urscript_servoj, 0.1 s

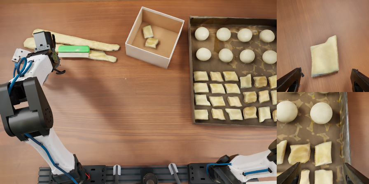R joints -53 101 69 -30 -30 -45, 315 -528 124, 64 -1 -77, -2 -100 0, 51. L joints 12 118 74 -26 -37 -56, 403 438 48, 14 63 -76, 97 -25 -3, 59. Camera 38 27 919, 29 0 -96, -2 -100 -1
servoj([-0.9208, 1.7544, 1.1970, -0.5270, -0.5294, -0.7829]) # right
rq_move(116) # right
servoj([0.2136, 2.0621, 1.2961, -0.4496, -0.6418, -0.9711]) # left
rq_move(95) # left

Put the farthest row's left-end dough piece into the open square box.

rq_move(113) # right
servoj([0.2368, 2.1152, 1.3721, -0.4759, -0.6959, -1.0218]) # left
rq_move(93) # left
